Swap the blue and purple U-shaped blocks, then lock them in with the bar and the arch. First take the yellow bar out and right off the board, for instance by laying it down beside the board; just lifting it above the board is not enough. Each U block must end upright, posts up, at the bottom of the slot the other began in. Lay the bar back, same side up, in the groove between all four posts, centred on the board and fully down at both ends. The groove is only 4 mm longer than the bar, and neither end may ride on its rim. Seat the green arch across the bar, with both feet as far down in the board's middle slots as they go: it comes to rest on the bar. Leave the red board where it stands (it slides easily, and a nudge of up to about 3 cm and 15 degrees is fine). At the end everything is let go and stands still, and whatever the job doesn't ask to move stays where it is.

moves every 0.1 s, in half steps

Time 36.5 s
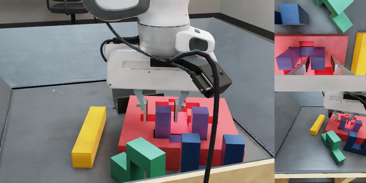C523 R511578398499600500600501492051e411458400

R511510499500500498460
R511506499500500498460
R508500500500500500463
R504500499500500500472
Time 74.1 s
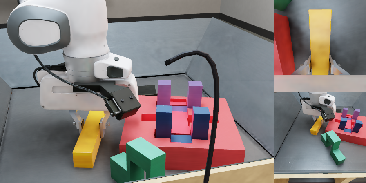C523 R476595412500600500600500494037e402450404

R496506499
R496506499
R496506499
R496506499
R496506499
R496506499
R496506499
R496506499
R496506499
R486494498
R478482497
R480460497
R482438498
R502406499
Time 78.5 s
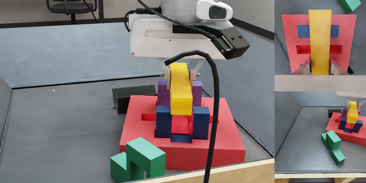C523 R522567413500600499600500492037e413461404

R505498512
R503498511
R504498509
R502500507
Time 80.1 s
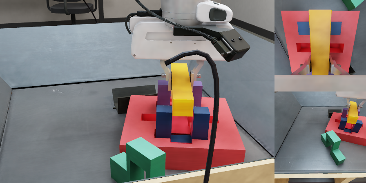C523 R522568415500600500600500493037e414462405

R504504499
R502502499
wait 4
R502508499
R500512498
R500512498
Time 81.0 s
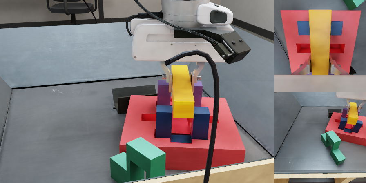C523 R523570415500600500600500493037e414463405

R500516498
R500516498
R500514498
R500514498
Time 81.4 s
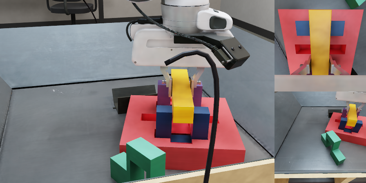C523 R523572415500600500600500493037e415464405

R500514498
R500512498
R500514498
R500514498
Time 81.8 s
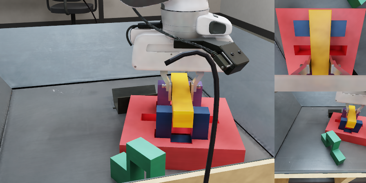C523 R523575415500600500600500493037e416465405

R500512498
R500514498
R500514498
R500512498
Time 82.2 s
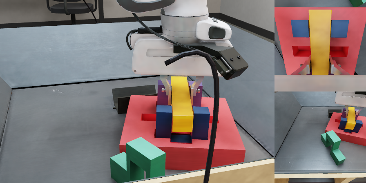C523 R523577415500600500600500493037e417466405

R500514498
R500516498
R500512498
R500514498
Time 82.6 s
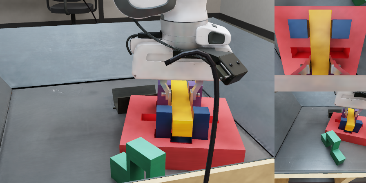C523 R522579415500600500600500493037e417467405

R500514498
R500512498
R500510498
R500508498
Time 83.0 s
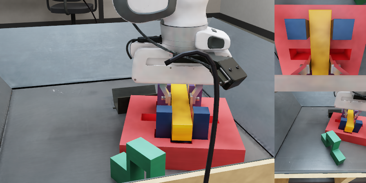C523 R522581415500600500600500493037e418468405

R500506498
R500506498
hold
hold
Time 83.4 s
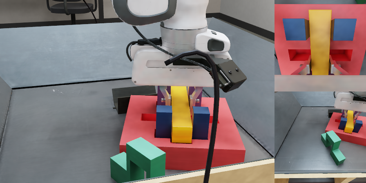C523 R522582415500600500600500493037e418468405

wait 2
R500504500
R500510500
R500514500
R500516500
R500516500
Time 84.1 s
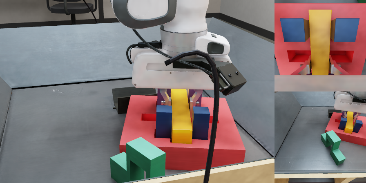C523 R523584415500600500600500493037e419469405

R500514500
R500512500
R500512500
R500512500
R500512500
R500512500
R500512500
R500512500
R500510500
R500506500
R500502500
R500502500500500500526
R500502500500500500526
R500502500500500500522
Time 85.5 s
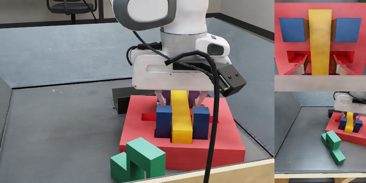C523 R523585415501600500600499493059e419469405

hold
R500492500
R500490500
R498490500
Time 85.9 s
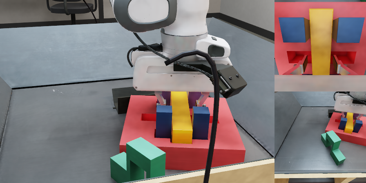C523 R523585415501600500600499493061e419470405

R486486498
R474480497
R474456497
R472434497
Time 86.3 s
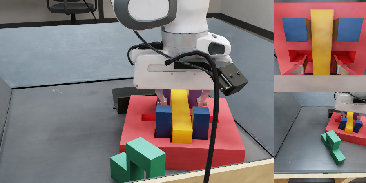C523 R524583415502600500600498493061e419469405

R473402485500508502500
R472380470499514504500
R460396445501528504500
R451422426501538504500
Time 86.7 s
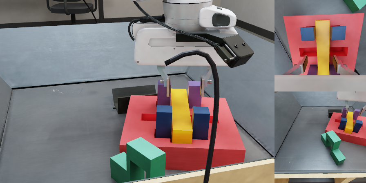C523 R524570412503600500599497489061e415463405

R450460438503534505500
R443488434502538507500
R439500431502544507500
R437502424503548505517
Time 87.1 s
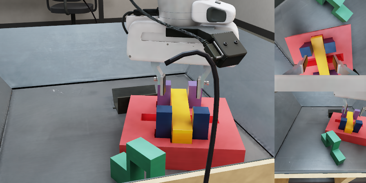C523 R520566399501600499595498470065e411458402

R435498415503550503517
R444492436504540501509
R444490434504540501500
R444492434502540499500
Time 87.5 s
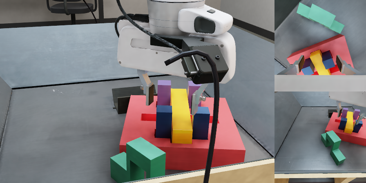C523 R515567389500600499589500455077e409456399

R450494446502536499500
R449498442502540499500
R448500444504542499500
R457498458502536499500
